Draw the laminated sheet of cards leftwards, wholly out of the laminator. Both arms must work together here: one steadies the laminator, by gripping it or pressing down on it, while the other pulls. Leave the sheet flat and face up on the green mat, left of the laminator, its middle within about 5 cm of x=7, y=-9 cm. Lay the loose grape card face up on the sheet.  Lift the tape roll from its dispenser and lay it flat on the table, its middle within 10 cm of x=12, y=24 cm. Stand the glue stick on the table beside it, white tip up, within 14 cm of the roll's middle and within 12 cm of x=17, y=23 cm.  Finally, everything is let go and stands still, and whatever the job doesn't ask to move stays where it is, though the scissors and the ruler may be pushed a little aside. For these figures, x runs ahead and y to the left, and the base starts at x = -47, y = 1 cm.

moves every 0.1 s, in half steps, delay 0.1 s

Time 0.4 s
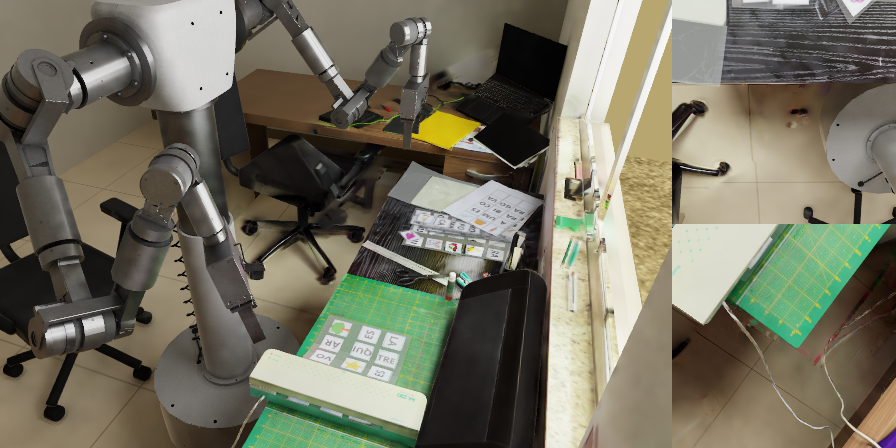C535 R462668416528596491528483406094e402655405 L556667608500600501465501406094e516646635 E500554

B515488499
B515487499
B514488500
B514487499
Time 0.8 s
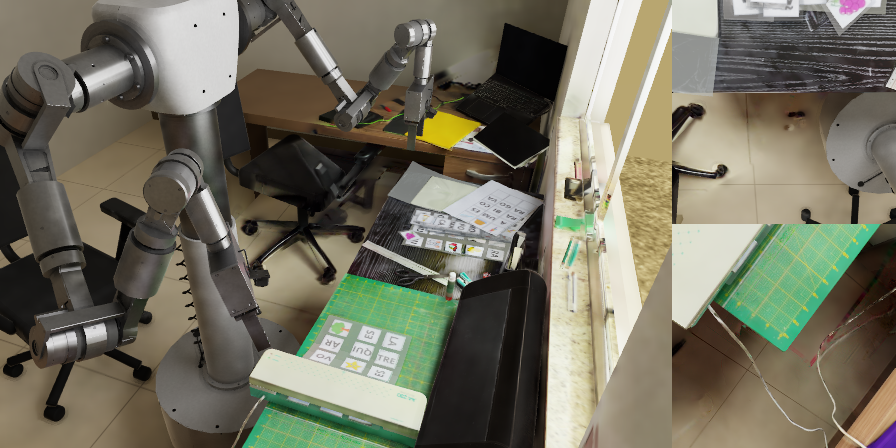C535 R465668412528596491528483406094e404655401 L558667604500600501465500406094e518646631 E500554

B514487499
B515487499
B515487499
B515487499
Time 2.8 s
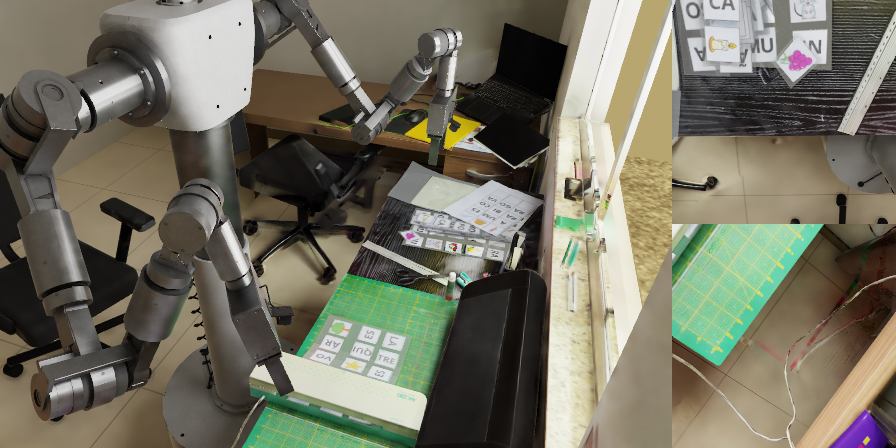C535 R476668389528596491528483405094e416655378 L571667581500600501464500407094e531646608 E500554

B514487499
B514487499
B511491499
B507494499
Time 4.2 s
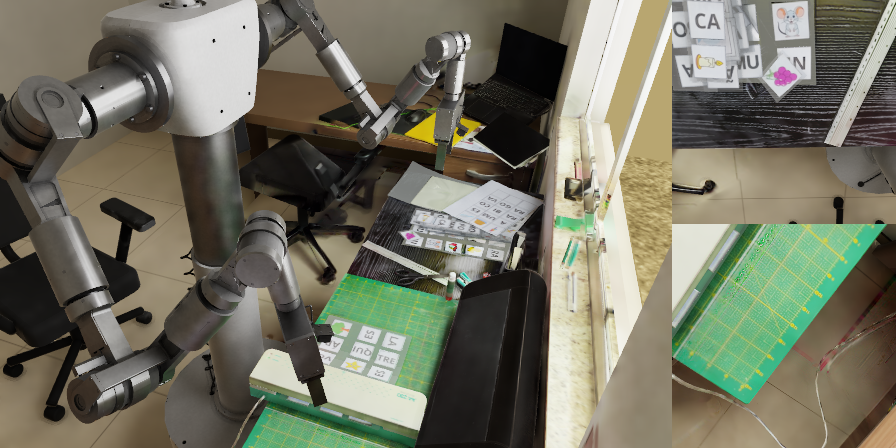C535 R489683397518598499527494404094e423660383 L574667574500600501464500407094e534646601 E500554

R530624631500494522500e528524594
R516596603497494519500e523516577
R507558564497496510500e513508549
R502520525e503504518
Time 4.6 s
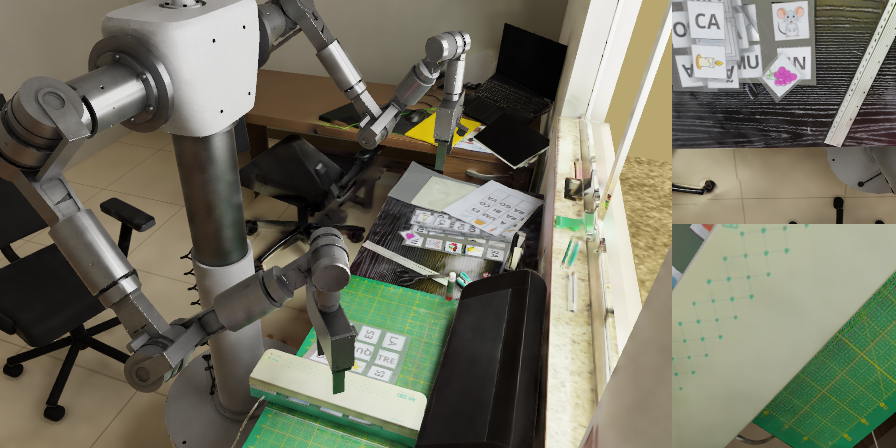C535 R496710425501600500532500405094e430666403 L574667574500600501464500407094e534646601 E500554

R500504504
hold
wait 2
L498508490500502500500e496504495
L496530458500508500500e488512486
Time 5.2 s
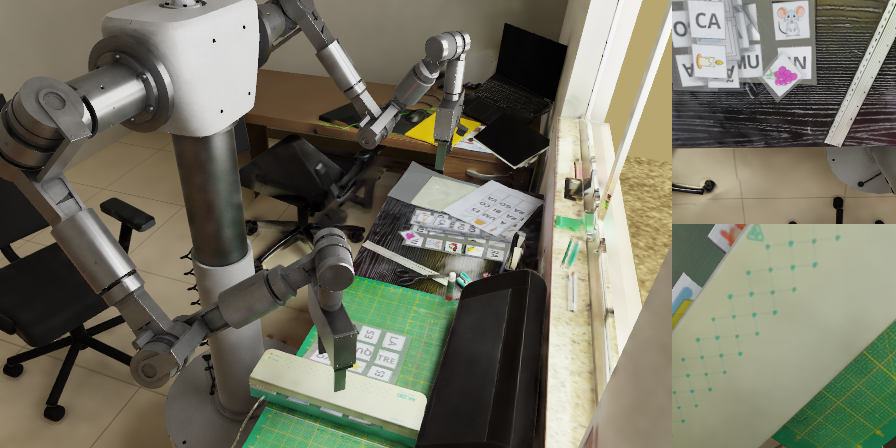C535 R496712427500600500532500405094e430666406 L574667574500600500464500407094e534647601 E500554

L489562420501516502500e475522471
L477590384501524502500e464532459
L461610356497528499500e451538449
L439624335497534497500e439540441
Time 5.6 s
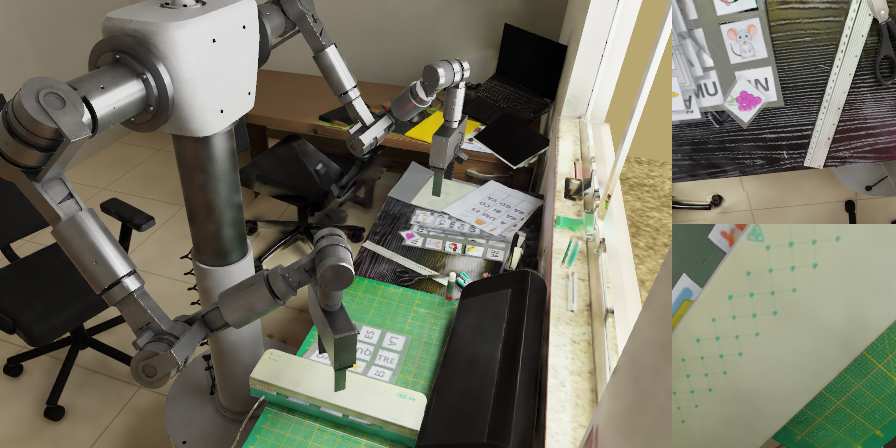C535 R496712427500600500532500405094e430666406 L571682554500600500451500413094e528651594 E500554

L418630320496540495500e432538435
L396628313493544494500e427534432
L376618313490546491500e421530433
L363600318487546490500e420526435
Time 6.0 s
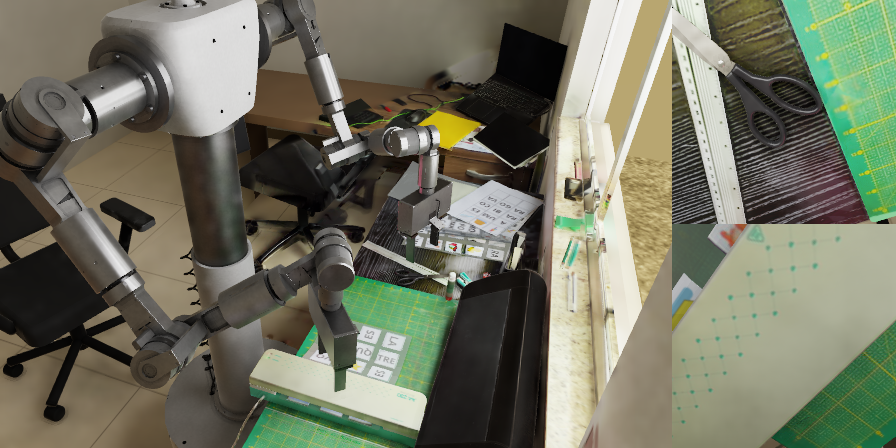C535 R496712427500600500532500405094e430666406 L552710515504600495427500432094e514659581 E500554

L358580331485544491500e424518440
L362560351484540492500e430512449
L377540377484534492500e440508459
L406524411486526493500e456504471
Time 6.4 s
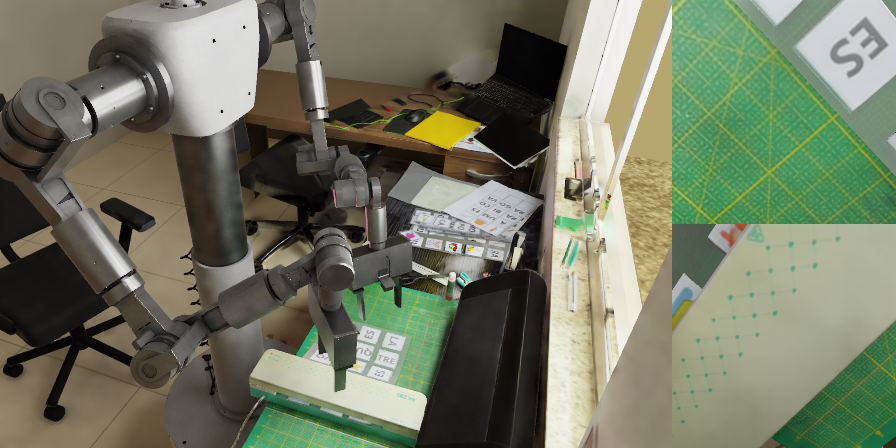C535 R496712427500600500532500405094e430666406 L526725483507598484410499456094e499663569 E500554

L445512449492516497500e475502482
L480504482e490500491
L498500496
hold
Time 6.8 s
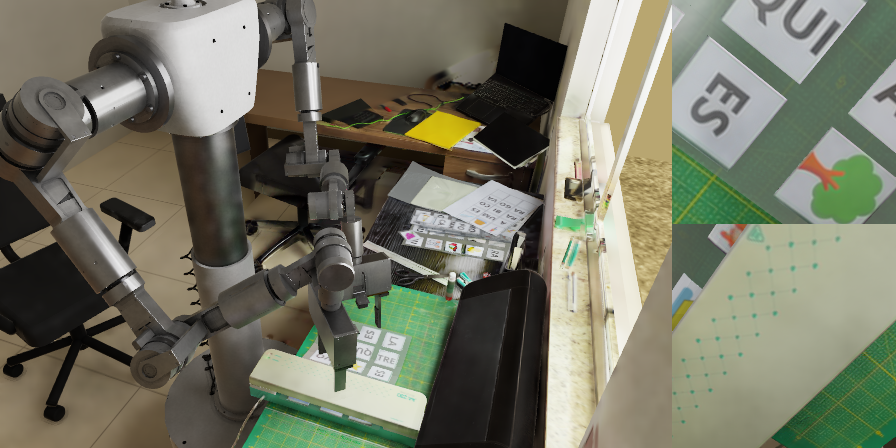C535 R496712427500600500532500405094e430666406 L512728470507597476405499468094e493663565 E500554

hold
hold
R500502500500500500460 L500502500500500500464
R500504500500500500460 L500504500500500500464
R502504499500500500460 L500504500500500500484
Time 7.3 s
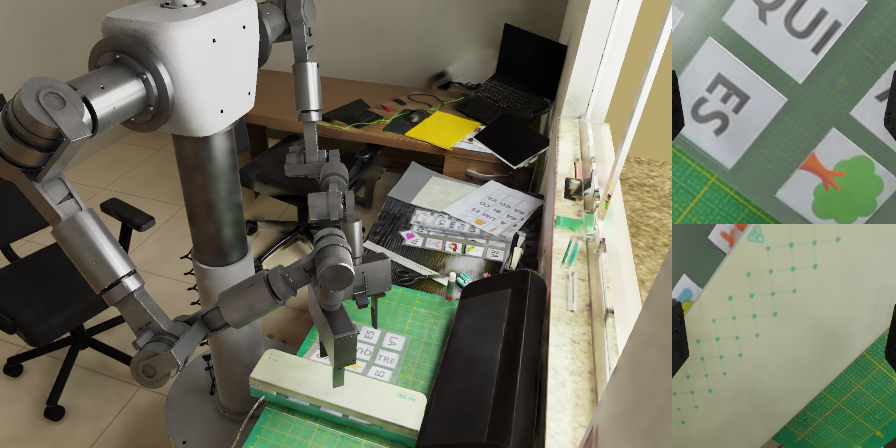C535 R496712427500600500532500405066e430666406 L512729470508597476405500468069e493663565 E500554

R502506499500500500460 L500504500
R500506500500500500460 L500506500e488502496
R500504500500500500474 L502506499e485502495
R500504500 L499506498
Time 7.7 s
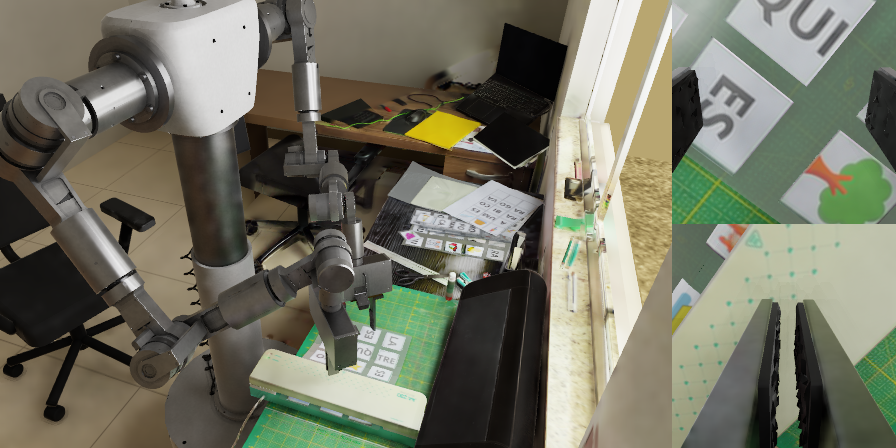C535 R497713427501600500532500405002e430667406 L513729470508597476405500468061e492664565 E500554

R500506500 L500504500
R500506500 L500504500
R502504499 L500506500
R502504499 L500506500
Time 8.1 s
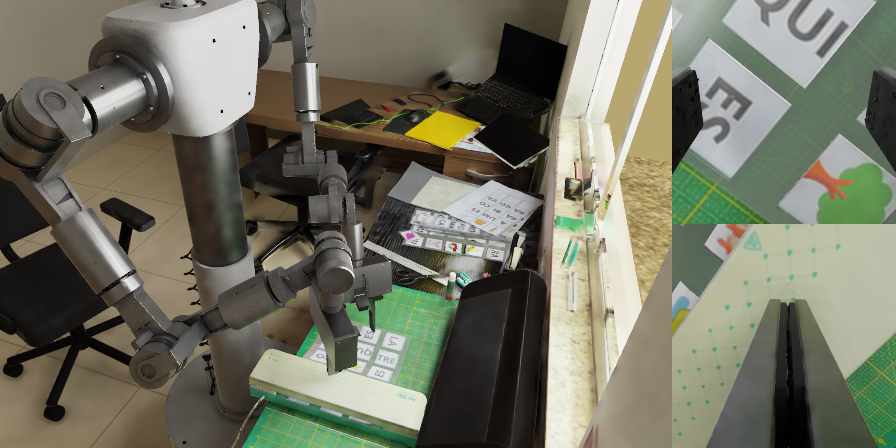C535 R497713427501600500532500405000e430667406 L513730470508597476405500468061e491664565 E500554

R500506500 L500504500
R500506500 L502504499
R500506500 L502506499
R501504497 L500506500
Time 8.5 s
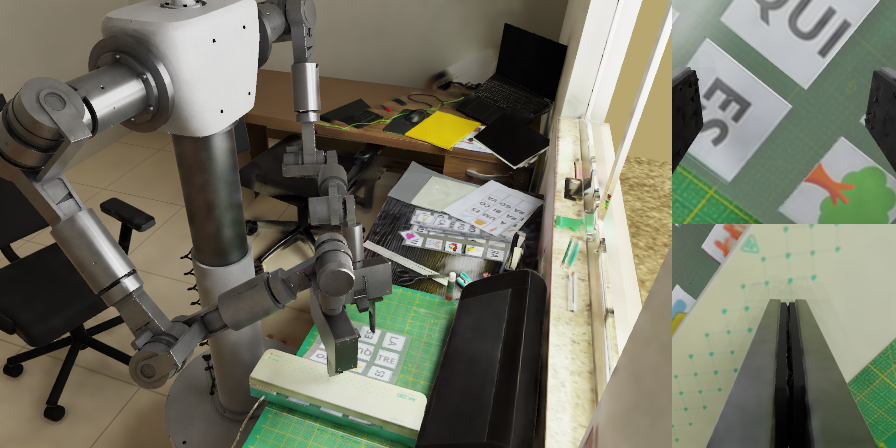C535 R497714427501600500532500405000e430667406 L513731470508597476405500468061e491664565 E500554

R501504497 L500504500
R500506500 L502504499
R501506502 L502506499
R500504500 L500506500
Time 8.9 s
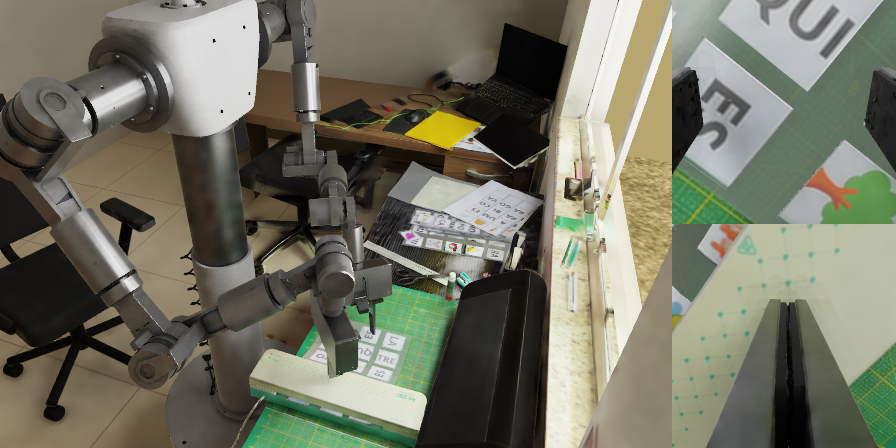C535 R497715427501600500532500405000e429667406 L513732470508597476405500468061e491664565 E500554

R500504500 L500504500
R500506500 L502504499
R502506499 L500506500
R502506499 L500506500
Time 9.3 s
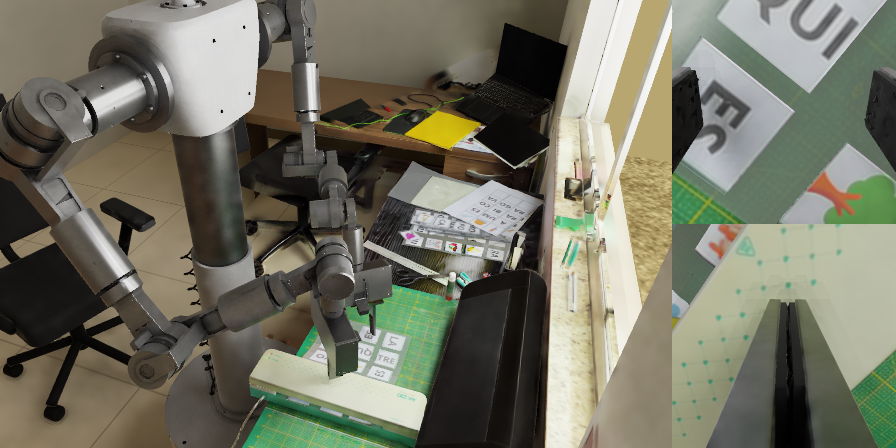C535 R498716427501600500532500405000e429667406 L513733470508597476405500468061e491664565 E500554

R500504500 L502504499
R500504500 L503504501
R502506499 L500504500
R500506500 L500506500502498499500e491502495
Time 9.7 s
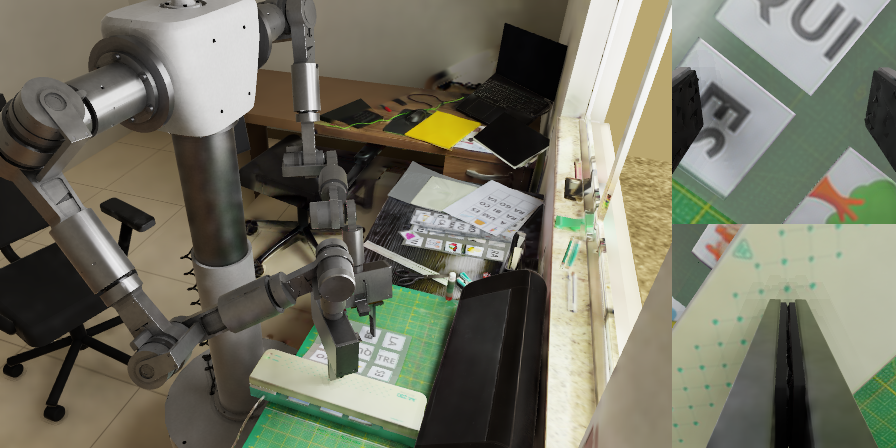C535 R498717427501600500532500405000e429667406 L513734470508597476405500468061e491664565 E500554

R500506500 L502506499
R500506500 L499504498
R500504500 L500504500
R502504499 L500504500
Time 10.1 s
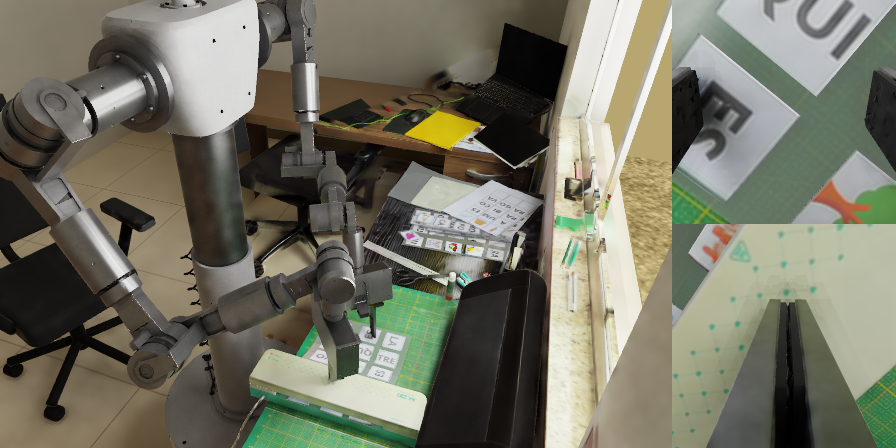C535 R498718427501600500532500405000e428667406 L514735470508597477405501468061e490664564 E500554

R500506500 L502504499
R499506498 L502506499
R500500500 L500500500
R500500500 L500500500
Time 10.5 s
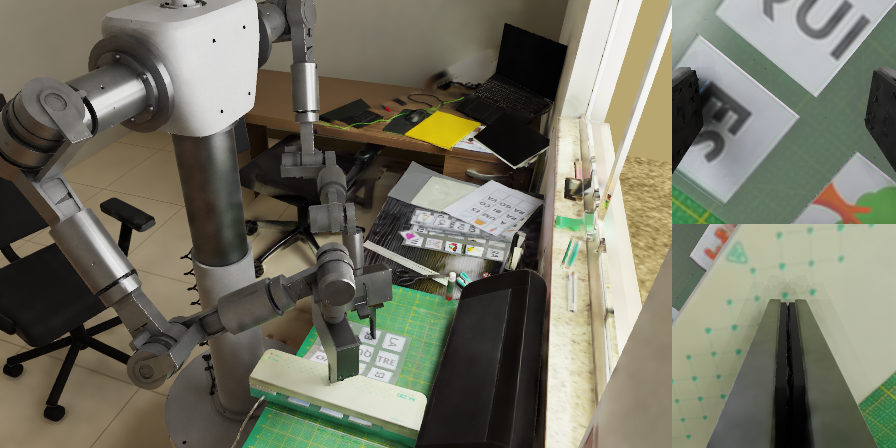C535 R498719426501600500532500405000e428668406 L514735469508597476405500468061e490664564 E500554

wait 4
R500504500
R500504500
R500504500
R500504500
R500504500 L500502500
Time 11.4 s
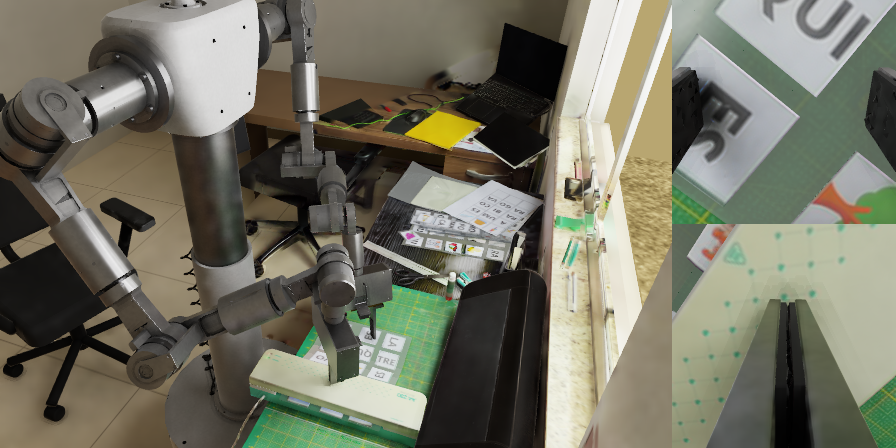C535 R498720426501600500532500405000e428668406 L514735469508597477405500468061e490664564 E500554

R500504500
R500504500 L505502511
R500504500 L509502522
L509502527
